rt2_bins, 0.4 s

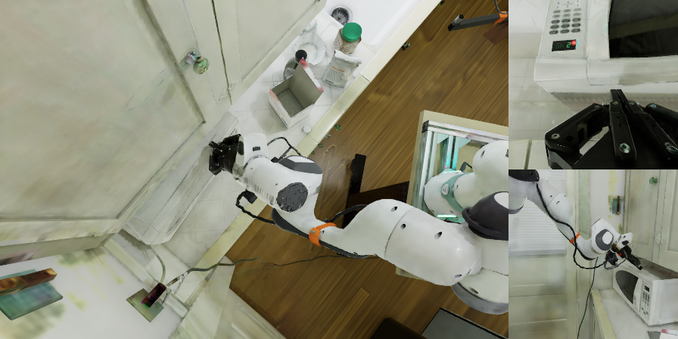R 759 36 294, 64 -34 -69, 47 89 0, 0. Camera 612 209 1201, 3 -14 -99, -98 -21 1

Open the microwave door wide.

0 130 127 120 128 128 128 255
